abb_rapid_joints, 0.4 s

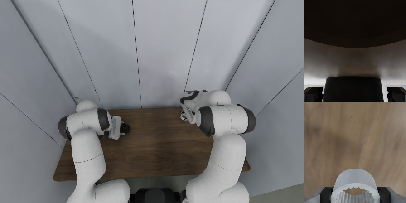R joints -5 26 -2 -119 35 135 88, 568 -261 114, -3 40 -92, -97 -23 -7, 50. L joints 14 46 2 -112 -68 108 22, 525 239 20, 3 -90 -45, 100 4 -1, 76. Camera -89 35 1067, 65 -3 -76, -4 -100 1
T_ROB_R: MoveAbsJ [-4.8,26.4,-1.5,-118.5,35.1,134.9,87.9], vmax, fine, tool0;
T_ROB_R: g_MoveTo 49.7;
T_ROB_L: MoveAbsJ [13.6,45.6,2.4,-112.0,-68.3,107.8,22.0], vmax, fine, tool0;
T_ROB_L: g_MoveTo 75.9;

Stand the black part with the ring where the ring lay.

T_ROB_R: g_MoveTo 38.9;
T_ROB_L: MoveAbsJ [13.4,44.8,1.9,-113.0,-68.7,108.4,21.9], vmax, fine, tool0;
T_ROB_L: g_MoveTo 78.0;
